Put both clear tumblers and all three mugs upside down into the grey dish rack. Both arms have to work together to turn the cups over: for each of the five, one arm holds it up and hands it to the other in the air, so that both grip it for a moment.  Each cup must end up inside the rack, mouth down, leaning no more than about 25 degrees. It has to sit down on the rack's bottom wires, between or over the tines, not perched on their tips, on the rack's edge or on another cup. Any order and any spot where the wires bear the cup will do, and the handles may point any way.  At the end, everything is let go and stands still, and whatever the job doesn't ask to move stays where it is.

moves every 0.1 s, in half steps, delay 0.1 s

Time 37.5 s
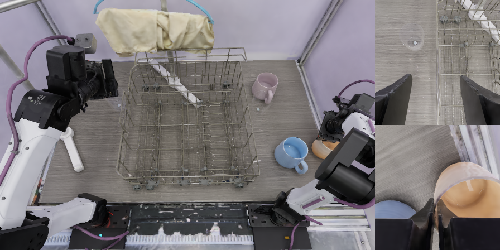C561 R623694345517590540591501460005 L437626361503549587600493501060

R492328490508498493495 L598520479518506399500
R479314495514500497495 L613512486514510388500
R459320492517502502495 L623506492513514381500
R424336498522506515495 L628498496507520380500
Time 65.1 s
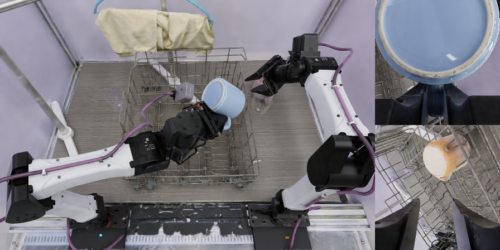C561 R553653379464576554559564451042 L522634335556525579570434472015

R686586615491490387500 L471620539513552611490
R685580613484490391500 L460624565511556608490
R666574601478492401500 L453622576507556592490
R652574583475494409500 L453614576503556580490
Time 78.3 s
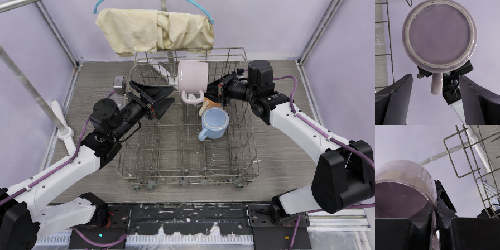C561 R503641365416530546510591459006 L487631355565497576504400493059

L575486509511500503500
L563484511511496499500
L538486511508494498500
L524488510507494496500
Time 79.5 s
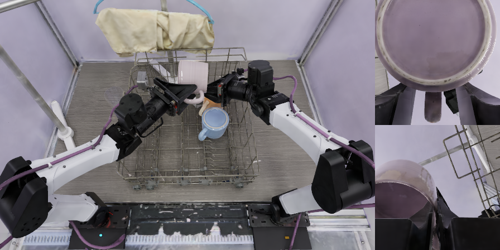C561 R503641365417530546510591459006 L501630357567496574506401489048

L501498497502500499460
L501500497500500500460
L498500501500498500462
R495504496 L495500503499498498485
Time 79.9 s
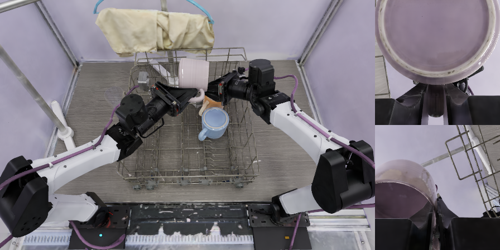C561 R504640366417530547509591459006 L502630357567495574506401488015

R495504496 L496500502499498498486
R495504496 L496500502499498498485
R497504495 L496500502
R497504495 L496500502
R497504495 L496500502
R497504495 L496500502
R497504495 L496500502
R497504495 L496500502
R497504495
R497504495
R498504496
R498504496
R498504496
R498504496
R498504496
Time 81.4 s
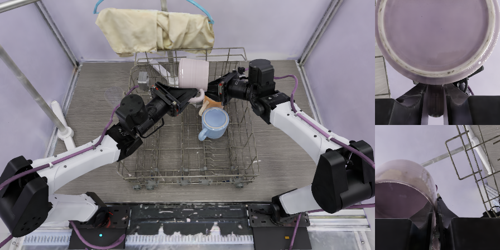C561 R504640366417530547509591459006 L502630357567495574506401487015

R498504496500500500533
R498502496500500500533
R499506498500500500528
R512520509491508496500 L505484493506506499490
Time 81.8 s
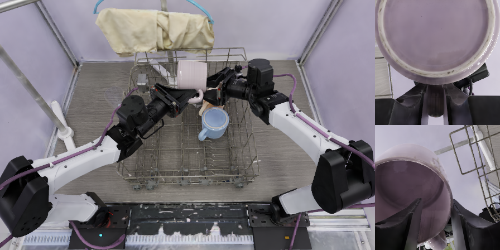C561 R502638364414526544509593463036 L501632357565497576507401491015

R513520511491510496500 L505482493507506501490
R512520509491510496500 L505482493507506501490
R512520509491508496500 L505482493507506501490
R521520509491508496500 L506482494507504501490
R529518507491508496500 L504480495508504498490
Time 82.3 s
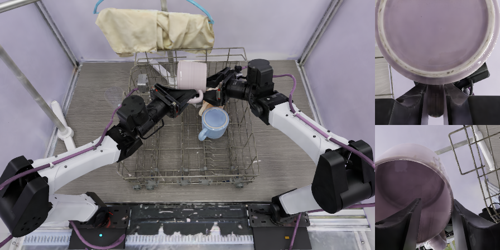C561 R502638364414526544509593463037 L501633357565498576507401492015

R556514506494506497500 L504480495507504496490
R577510504495504496500 L503478496507504496490
R601500497498506492500 L503478496506502494490
R611494490500508488500 L502478499504500495490
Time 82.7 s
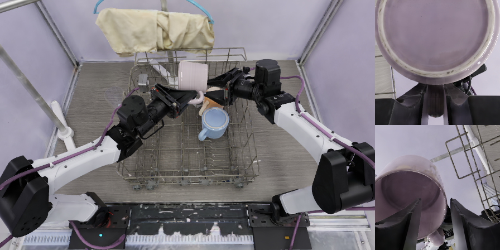C561 R510640366417529548509591460037 L502633357566499575508401491015

R616492478501516472500 L511476492504500500490
R617492473501524461500 L521474484504502503490
R624502469499530439500 L548470458507506517490
R633510473496538422500 L570476432506510531490
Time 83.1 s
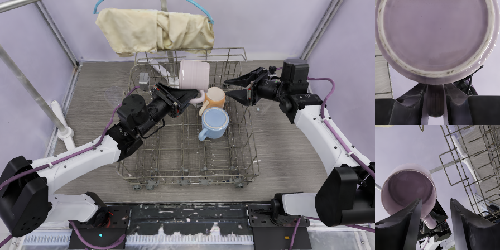C561 R529639365427537557515591461037 L503630356568497574508401488015

R645540482486538407500 L580486397510514552490
R653570485474538398500 L578496376514516568490
R658600502461532391506 L550516370524518582490
R662618517455528388506 L523532376533518594490
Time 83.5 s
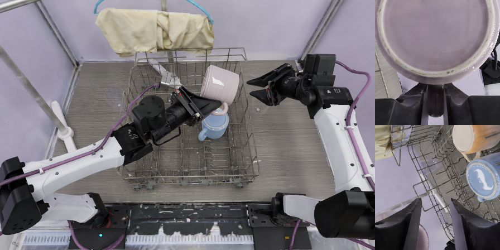C561 R549640365458559569541580456038 L520624338577504563523405478015

R654632544450520388506 L492554397541520601490
R649634560449516389500 L471572418548524604490
R626618568456510399500 L457590442552530604490
R605602571465504410500 L448604460554536603490
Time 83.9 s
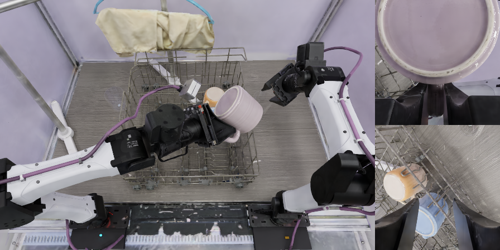C561 R569659372499584554566541437044 L525624319582523552550427453015

R576570552475502429500 L446618484553542601490
R560540543486502446500 L447628499552550599490
R544508531496504463500 L451642520545562594490
R530490522503504476500 L448652535540568590490
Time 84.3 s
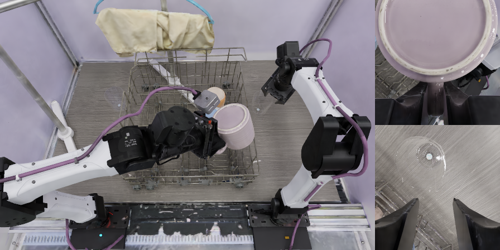C561 R578674379525588541574510434044 L520634316579543544559466427015

R522484515502504483500 L445646550530568575490
R516488512502502487500 L445634550523566563490
R511488512501502490500 L455604531512556543490
R510492510500502491500 L464586513507546533490
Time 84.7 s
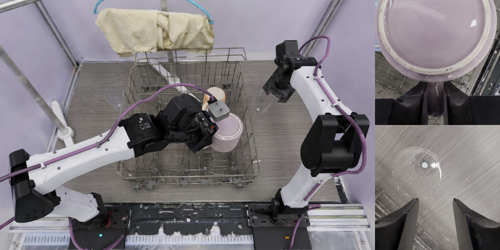C561 R580673380529586541575507434044 L515650326572560533545495411015

R507494508501502493500 L475564491499532523490
R505500502 L478554480493522520490
R502506495 L481552474489512517490
R502504495 L479552477486506517490
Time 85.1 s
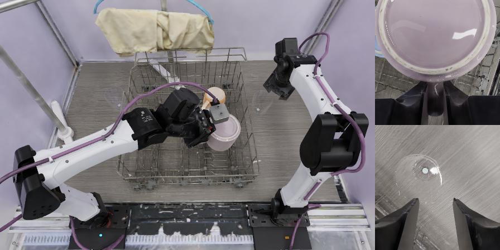C561 R582672382533584543574505433044 L513654330573563526529505404015

R500504496 L477550478486504517490
R500504496 L477550478485502515490
R500504496 L478548480485502515490
R498502496 L480542484487500514490
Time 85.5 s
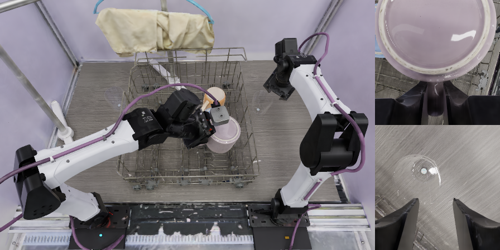C561 R582672382533584542574504433044 L513656328572565523527505404015

L486526492491498509490
L492510498
hold
L501492502
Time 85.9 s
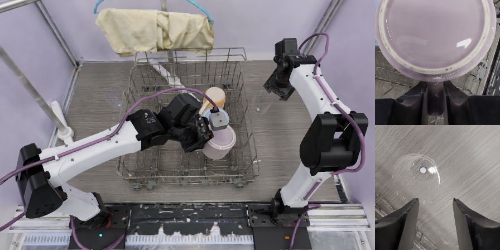C561 R582672381533585542574504433044 L510662327568571520526502403015

L503492501
L503492501
L503492501
L503492501
L503492501
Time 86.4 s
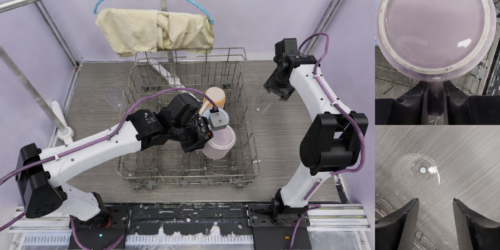C561 R582672381533585542574504433044 L510662327568571520527501404015

L503492501
L503492501
L501492502
R502510504 L501498502504502500490
R504520507 L500504500506502503490
R508544514 L498526501509502504490
R514568522 L497546504511502508490
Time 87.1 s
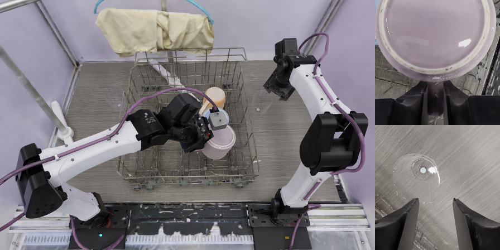C561 R582672381533585542574504433044 L510662327568571520527501404015

R517592523 L497572504511502508490
R515602524 L500582504510504506490
R514588522503500501492 L507576508510504501490
R513572520507500501492 L511570512511504499490
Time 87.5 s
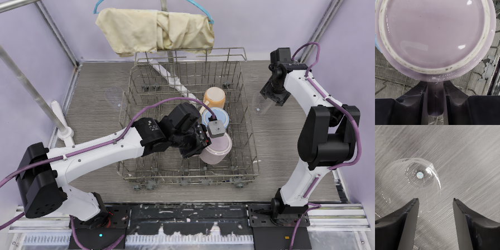C561 R582685383533586539575502434043 L508672326565573520527502404015

R511546519509500500493 L515554515511502499490
R509532516507500501500 L517546514511502499490
R509518513507502501500 L514534513509502500490
R509514509 L512528509507502501490
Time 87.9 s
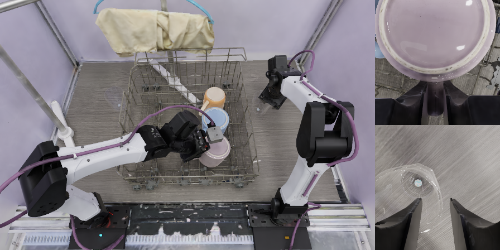C561 R582692384533585541575503434036 L508680326566572521527504404015

R509514504 L508522507506502503490
R510512501 L506520506505502504490
R509512500 L502520504505502504490
R508512498 L501520502503502505490
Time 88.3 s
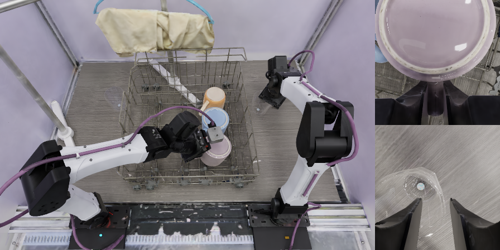C561 R583692385533585542575504434036 L509680327567571522527504404015

R504508498 L501520502503502505490
R500504500 L501520502504502507490
L501518502503502505490
L500514500
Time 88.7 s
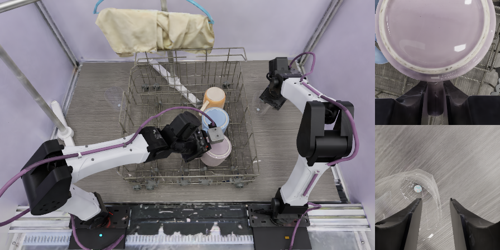C561 R584694385533585542574504433036 L510682327567571522527505404015

L498506501
hold
hold
hold
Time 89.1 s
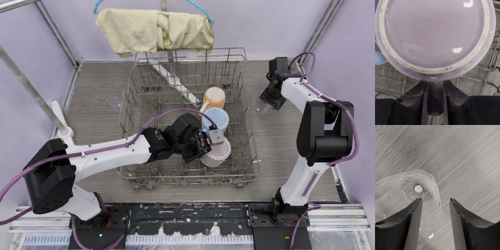C561 R584694385533585542574504433036 L510683327566572522526506404015

hold
hold
R499500498497500499464 L500498500500500500523
R500500500497500499464 L500498500500500500523
R500500500497500499476 L500498500500500500522
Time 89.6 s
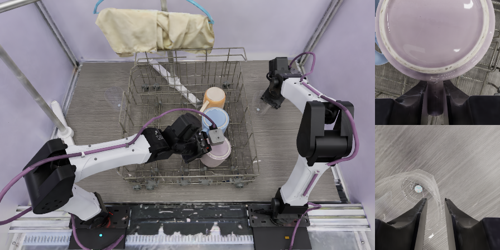C561 R584694385533585542574504433015 L510683328566571523526507404025

R502500499499500498495 L493504495
R502500499500500500494 L489508492497500506500
R502500499500500500494 L489508492497500506500
L489508492497500506500
R499488498 L484502491497500506500
R500476496 L481494490497500506500
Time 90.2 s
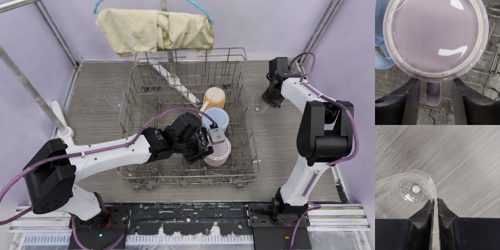C561 R584694385533585542574504433006 L511682328567570524526508404037

R499444489 L473466488
R499412485 L468438488
R499368473505500504494 L454396482494494494500
R500330470514502508494 L445366478489488488500
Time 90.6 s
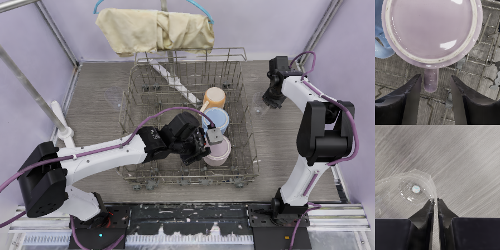C561 R584693383533587538574501433006 L508680327566572523526507404037

R494306447524502523494 L424356462476476477508
R489300426531506536494 L410358449462466468508
R470314400538506552494 L401378436447456458512
R449330389543506566494 L402390426434452450507
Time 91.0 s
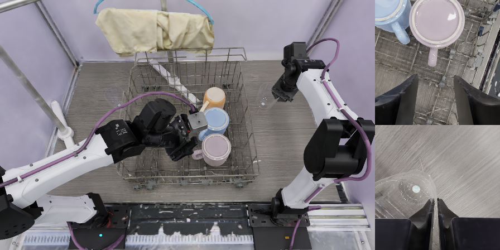C561 R584669375525587543573512433006 L498653323574561528536499407045

R410348398550500580494 L421402429425452441511
R384370404553496589494 L438418436417454436507
R354392436551488598494 L467440461411460432511
R333400466552480604494 L491454484405466431507
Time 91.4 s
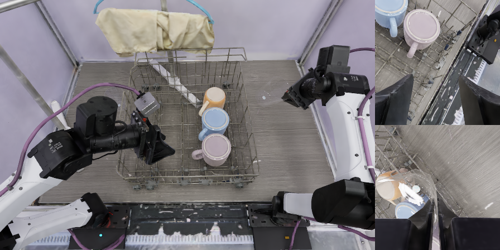C561 R575648359501579562562548438006 L484632314585540535550463422058

R321410506549472603494 L516456525408474427511
R315414528547468602494 L531446556415480423507
R309420538541462596494 L536454587423490426511
R313424541535460593494 L535462606431496428507
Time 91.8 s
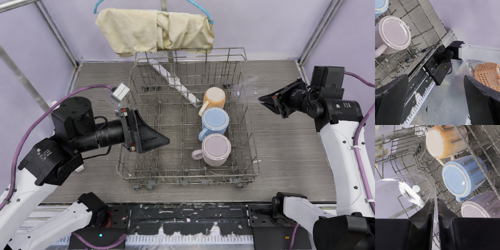C561 R554643356468564570541576450006 L481625316589526539544426449069

R319430531529462587494 L523482617442502436511
R321440522522462582494 L510498618452506442507
R336450505517464573494 L496510600464508451511
R354448491515466565494 L486512583475510459506
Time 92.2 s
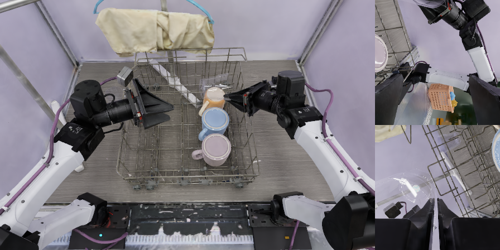C561 R523645360434541562515589457006 L485627338591511540519403484082

R394438485516474555494 L485506552487510468505
R425432484518480545494 L486506533492510477500
R458430486518488533494 L491504512497508486500
R478434489520492523494 L495504503498508492500
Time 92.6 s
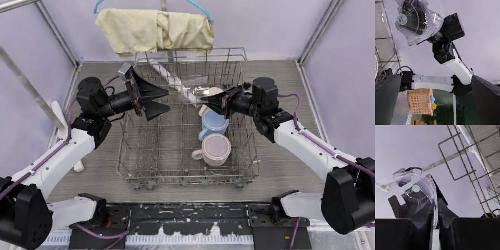C561 R507646359420528554502590456006 L483629348593500537504400492087

R487446489517494518494 L496510502495504496500
R492454489515494515494 L496518505492502498500
R492460486514494513494 L496522509491500500500
R492464486513494511494 L496524509491500500500
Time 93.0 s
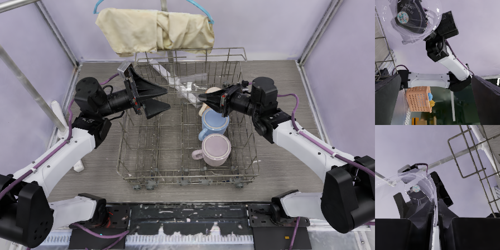C561 R505643359419523554498591458006 L483626347594496535500401489087

R493466488512494509494 L496524509491500500500
R494468489511494508494 L497518506494500501500
R499472494510496506494 L499508503
R500478496509498504494
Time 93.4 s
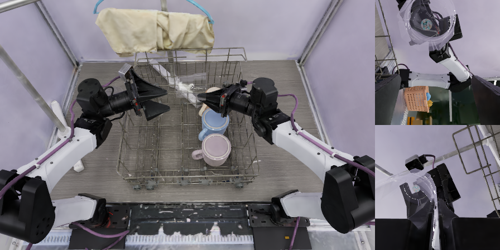C561 R504641358417519553496592461006 L482630349594498535501400493087

R501486497
R502494499
hold
R501508502
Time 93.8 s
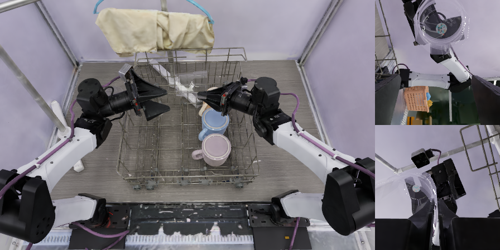C561 R504637357416515552494593465006 L482630349594498535501400494087

R501508502
R501506502
R501506502
R501506502
R501506502
R501506502
R501506502
R501504502 L508496502
R501504502 L515494506
R501504502 L529490516501502502500
L547486527503504501500
L560482543
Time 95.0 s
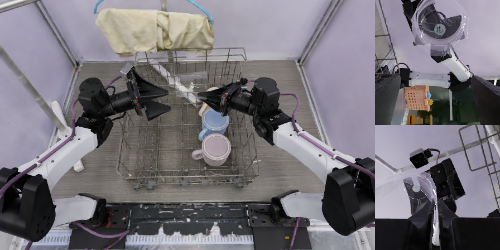C561 R504638357416516552495593464006 L484630349594499533501400493087

L561486553501500502500
L550488559
L541488559501494502500
L526490547500494500500
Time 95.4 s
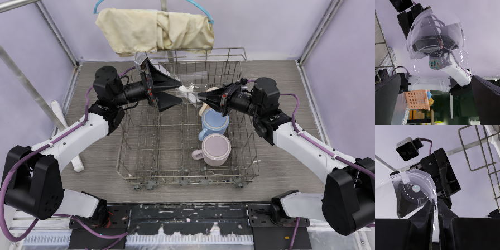C561 R504638357416516552495593464006 L492628354595499530501400492087

L517494536500494500500
L510496522
L508494514
L506492511500496500496
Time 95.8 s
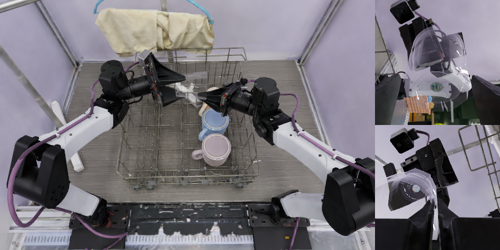C561 R504638357416516552495593464006 L495629360595499531502400492087

L506492511
L505492509
L507494508
L507496508
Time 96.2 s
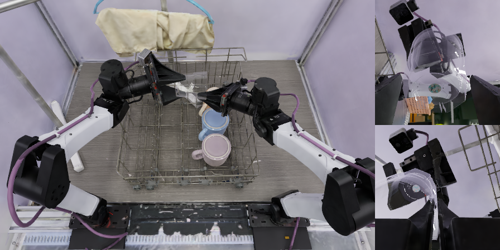C561 R504638357416516552495593464006 L495628360595499531502400492084

L505498504
L502502504498498501460
L499502503500498500460
L500500500500500500460
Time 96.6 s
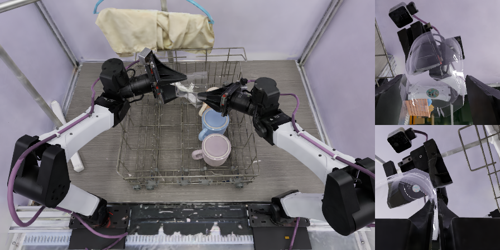C561 R504638357416516552495593464006 L496628361595500533502400492071

L500498500500500500460
L500498500500500500460
L500498500500500500460
hold
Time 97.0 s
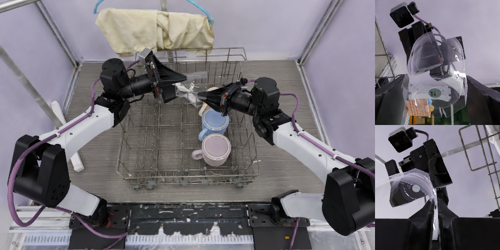C561 R504638357416515552494593464006 L496628361595500533502400492068

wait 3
R500502500499500498532
R500502500499500498532
R500502500499500498528
L499496498
L499494498
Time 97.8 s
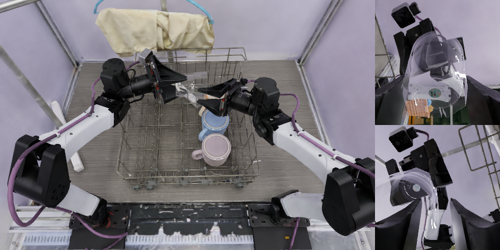C561 R504638357416516552495593463037 L496628361594501533503400494068

L499494498
L499494498
R510496501 L499494498
R520496503 L499494498
